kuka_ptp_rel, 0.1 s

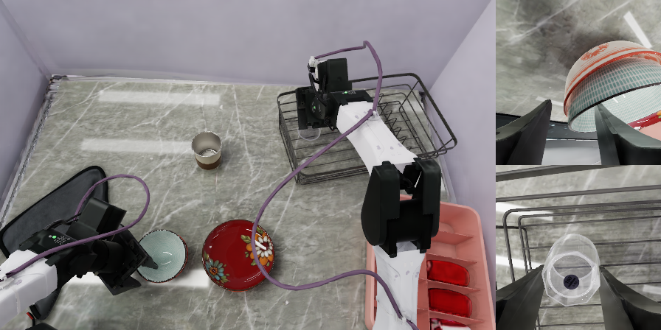R joints 10 135 114 -32 0 -1, 572 -202 79, 61 12 -78, 19 -98 0, 57. L joints -23 67 34 -43 6 -69, 171 177 59, 20 -20 -96, 68 -67 29, 50. Camera 4 -38 827, 49 0 -87, 3 -100 2

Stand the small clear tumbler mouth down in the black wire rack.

R: GRIP(70.3)
L: PTP_REL {A1 -0.16, A2 -0.30, A3 -0.18, A4 -0.07, A5 -0.19, A6 -0.63}
L: GRIP(7.2)
